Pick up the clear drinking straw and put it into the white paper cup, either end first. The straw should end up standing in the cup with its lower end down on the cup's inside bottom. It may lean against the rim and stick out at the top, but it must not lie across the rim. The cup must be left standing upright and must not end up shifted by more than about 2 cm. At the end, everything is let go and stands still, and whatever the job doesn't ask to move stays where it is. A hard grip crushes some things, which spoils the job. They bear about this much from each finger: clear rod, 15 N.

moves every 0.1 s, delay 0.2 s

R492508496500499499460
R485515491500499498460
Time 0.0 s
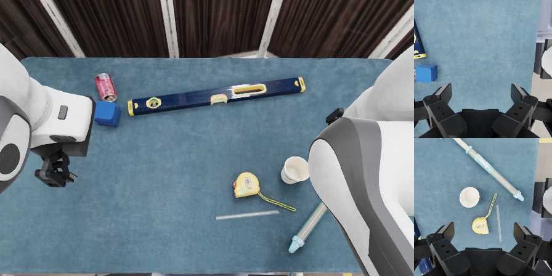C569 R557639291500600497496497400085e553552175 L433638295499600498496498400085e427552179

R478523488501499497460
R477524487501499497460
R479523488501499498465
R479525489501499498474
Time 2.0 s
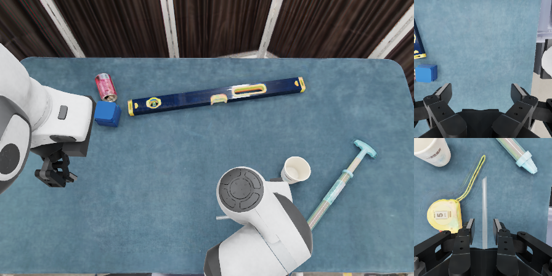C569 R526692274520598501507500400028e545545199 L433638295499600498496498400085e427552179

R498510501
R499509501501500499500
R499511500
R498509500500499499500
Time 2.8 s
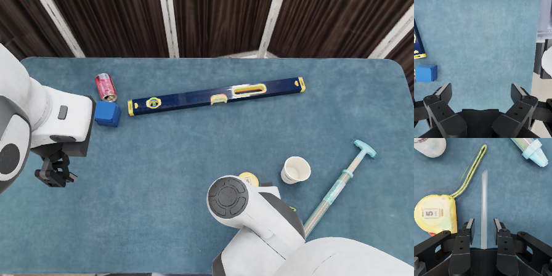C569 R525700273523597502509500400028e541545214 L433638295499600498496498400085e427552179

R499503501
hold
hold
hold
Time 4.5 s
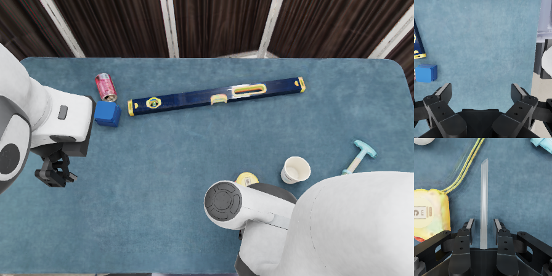C569 R524709273524597502509500400028e547548234 L433638295499600498496498400085e427552179

R500501501500500500486
hold
hold
hold
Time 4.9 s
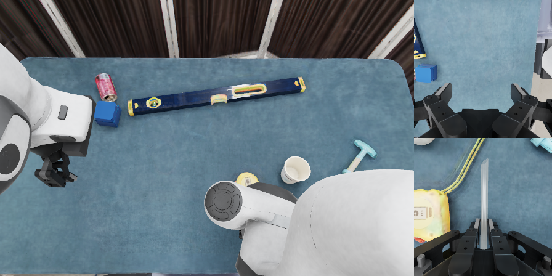C569 R524709273524597502509500400011e547548235 L433638295499600498496498400085e427552179

R500490500500500502500
R500481501500500503500
R504462504500500510500
R504452503499500515500
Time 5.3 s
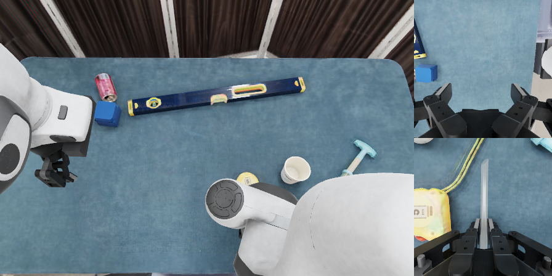C569 R524707274522598501509500400011e546548231 L433638295499600498496498400085e427552179

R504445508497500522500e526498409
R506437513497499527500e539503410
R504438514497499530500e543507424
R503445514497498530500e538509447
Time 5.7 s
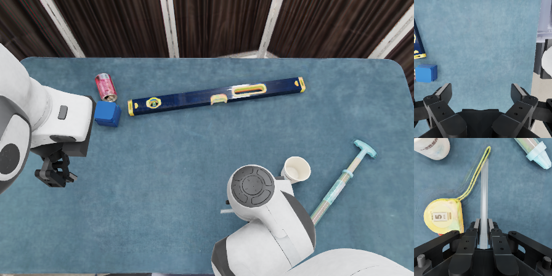C569 R527694277511599501507500400011e545545206 L433638295499600498496498400085e427552179

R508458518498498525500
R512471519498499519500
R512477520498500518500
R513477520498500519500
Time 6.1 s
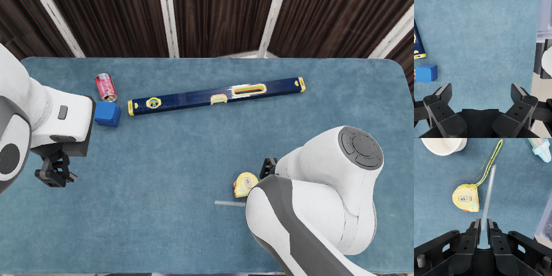C569 R530674284474597498509500400011e557547187 L433638295499600498496498400085e427552179

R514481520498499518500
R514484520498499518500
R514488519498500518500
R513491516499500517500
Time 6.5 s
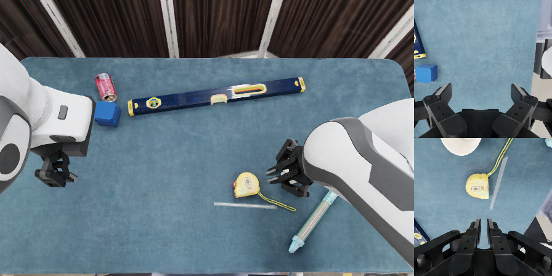C569 R536665292450586496508500400011e562546194 L433638295499600498496498400085e427552179

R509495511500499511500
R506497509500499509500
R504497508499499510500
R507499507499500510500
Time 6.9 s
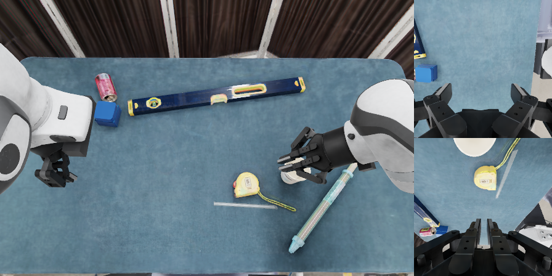C569 R542662297434575494508500400011e563545206 L433638295499600498496498400085e427552179

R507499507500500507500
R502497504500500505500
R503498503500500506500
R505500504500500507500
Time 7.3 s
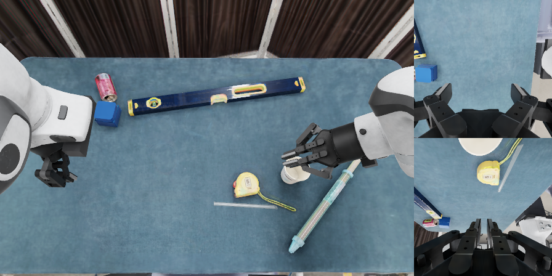C569 R544662300426566493509499400011e563545214 L433638295499600498496498400085e427552179

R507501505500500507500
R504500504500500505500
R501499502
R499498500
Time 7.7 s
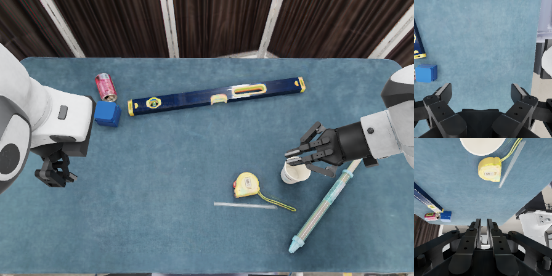C569 R546662301421561493508499400011e563545220 L433638295499600498496498400085e427552179

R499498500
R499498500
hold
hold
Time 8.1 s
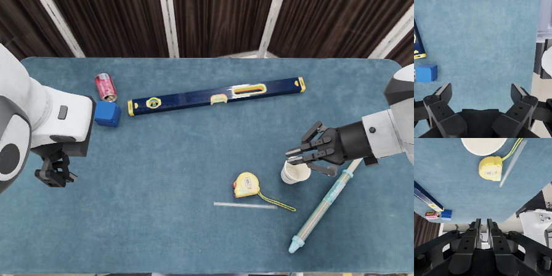C569 R547662301420559493508500400011e563546222 L433638295499600498496498400085e427552179

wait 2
R490506494500500496513
R481511488500501491513
R473517483500502486510
R474517483501502485500
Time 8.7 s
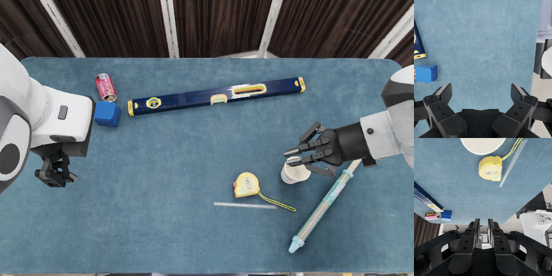C569 R544663300421561493508499400018e563545219 L433638295499600498496498400085e427552179

R479517486501502487500
R478519486500502486500
R477520486500502485500
R480517488500501487500
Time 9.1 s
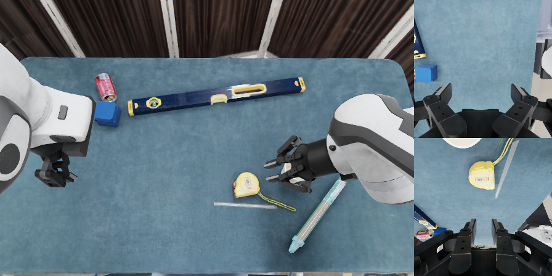C569 R534670293435576496505499400024e563545206 L433638295499600498496498400085e427552179

R482517489500502486500
R483520490500503484500
R484517490501502487500
R484518490501502487500
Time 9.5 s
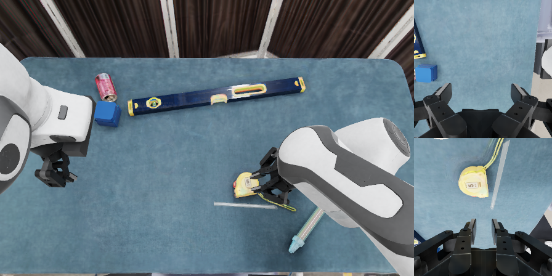C569 R527676289449586497503498400024e561545203 L433638295499600498496498400085e427552179

R488521492500503484500
R483528490500502480500
R483527492500502481500
R493516498501502488500
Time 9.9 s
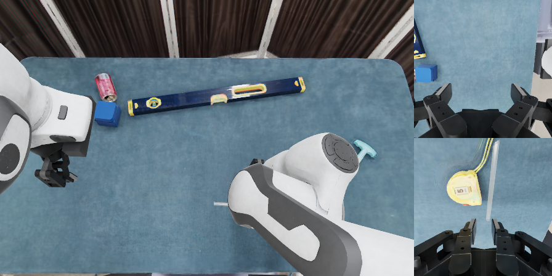C569 R520686284472596498499498400024e555544205 L433638295499600498496498400085e427552179

R497513499500502490500
R498512500500502491500
R495515498500501490500
R495512500501501492500
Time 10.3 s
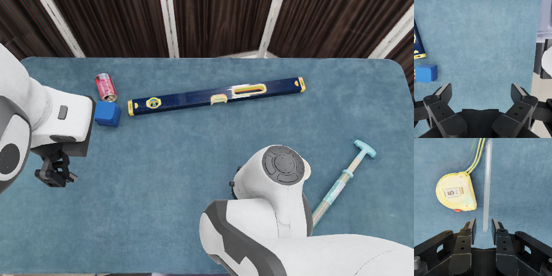C569 R516693282490599499495499400024e548544213 L433638295499600498496498400085e427552179

R498507501500501494500
R499506501500501496500
R498507501500500496500
R498508500500500495500
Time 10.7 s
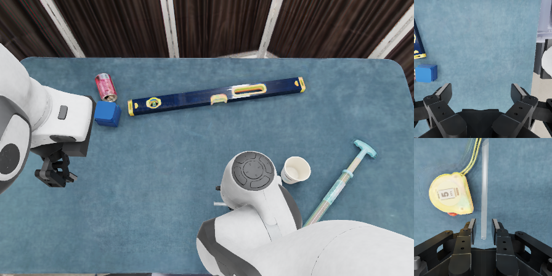C569 R515698281500600499494499400024e544545219 L433638295499600498496498400085e427552179

R498508500500501495500
R498507501500501495500
R498504501
R498501501
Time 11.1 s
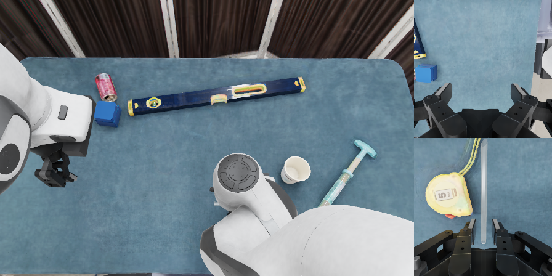C569 R515701281507600499493500400024e544546223 L433638295499600498496498400085e427552179

hold
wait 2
R500505500
R500511501
R499511501
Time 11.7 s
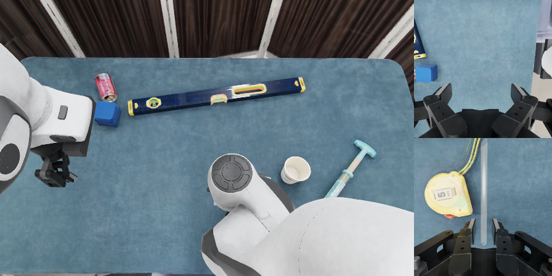C569 R514701281509600499493500400024e544546226 L433638295499600498496498400085e427552179

R499510502
R500507502
R499509500
R499507500
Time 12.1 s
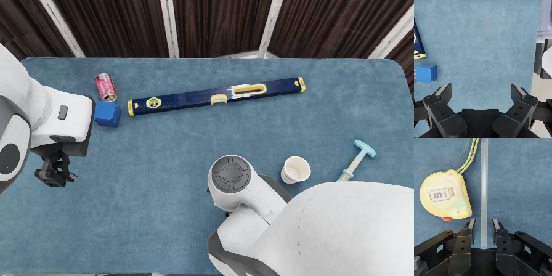C569 R515705281509600499493500400024e544548231 L433638295499600498496498400085e427552179

R499506502
R499506501
R499507500
R499505500
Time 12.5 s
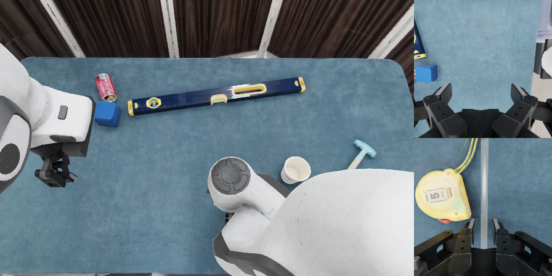C569 R515707281509600499493500400024e544549235 L433638295499600498496498400085e427552179

R499503501
R499503501
R499504501
R499502501500500500487
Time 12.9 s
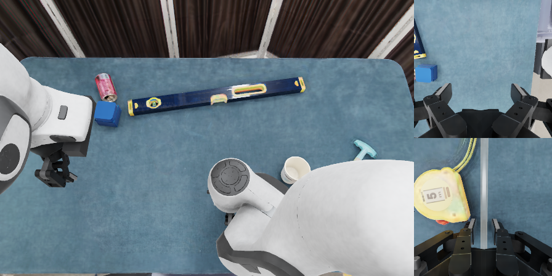C569 R515709281509600499493500400024e544550237 L433638295499600498496498400085e427552179

R499501500500500500487
R499501500500500500490
hold
hold
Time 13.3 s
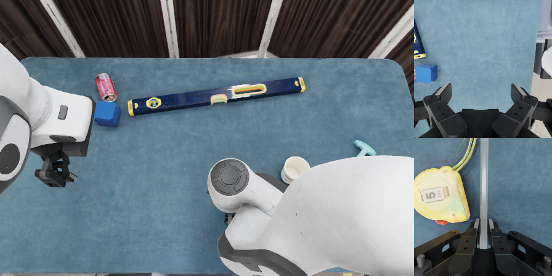C569 R514709281509600499493500400011e544550238 L433638295499600498496498400085e427552179

hold
hold
hold
hold
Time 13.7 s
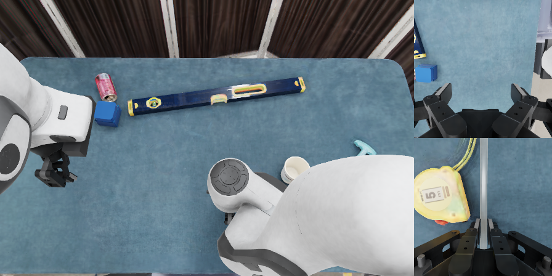C569 R514710281509600499493500400011e544550238 L433638295499600498496498400085e427552179

R500498500
R500495500
R500489499
R501485498
R501483497
R501483497
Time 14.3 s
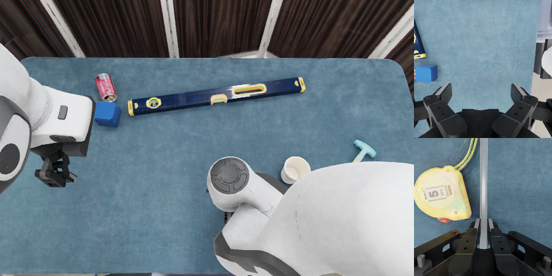C569 R514708281509600499493500400011e544549237 L433638295499600498496498400085e427552179

R501490498
R502496499
R501501498
hold
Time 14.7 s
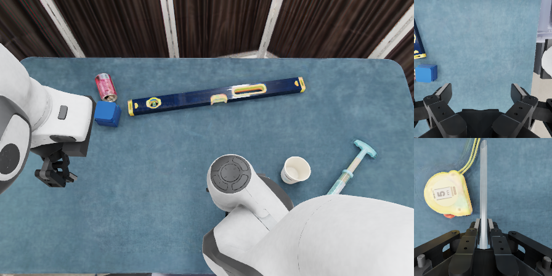C569 R514702281509600499493500400011e543546226 L433638295499600498496498400085e427552179

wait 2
R502496499500499504500
R502491498500498508500
R505484494500498513500
R505481490500498516500
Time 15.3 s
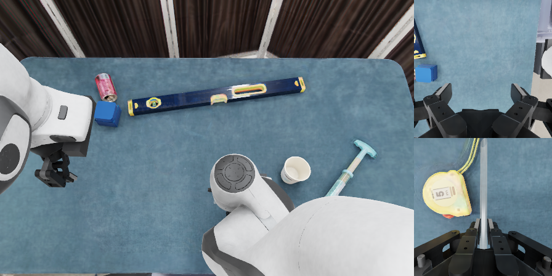C569 R515701281505600499494499400011e544546224 L433638295499600498496498400085e427552179

R507479490500497519500
R508479490499497521500e527497463
R510479493499497521500
R511481496499497519500
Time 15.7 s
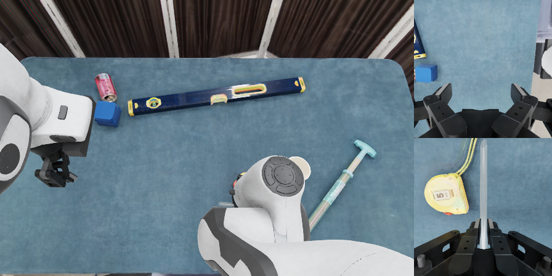C569 R517694278484599499497499400011e548544211 L433638295499600498496498400085e427552179

R513483497499497517500
R513483497499497518500
R515483498500497518500
R516484498500497518500
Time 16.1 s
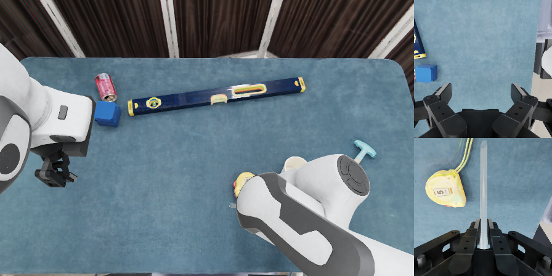C569 R522687276459591497501497400011e557545200 L433638295499600498496498400085e427552179

R517485498500497518500
R518484499499497518500
R520485500499496518500e501497520
R520486500499496517500e501497528
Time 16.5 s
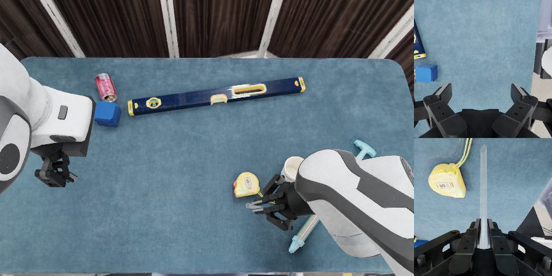C569 R529680275436577496505499400011e560545197 L433638295499600498496498400085e427552179

R517488501499497514500
R513490499500498511500
R505495499500498506500
R502499499
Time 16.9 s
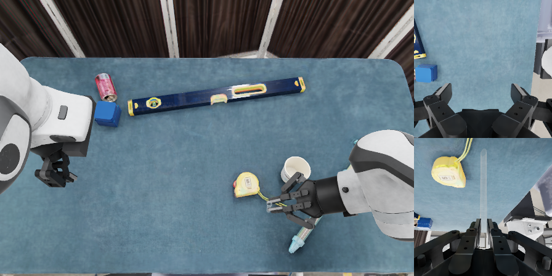C569 R536675275421561493509500400011e562545206 L433638295499600498496498400085e427552179

hold
hold
hold
hold
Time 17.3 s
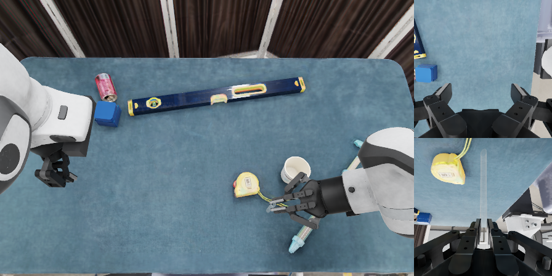C569 R537674275419558492510500401011e562545208 L433638295499600498496498400085e427552179

R500496500
R501493501
R502486502500499501500
R503483501
R506478503499498501500
R507475505499498501500
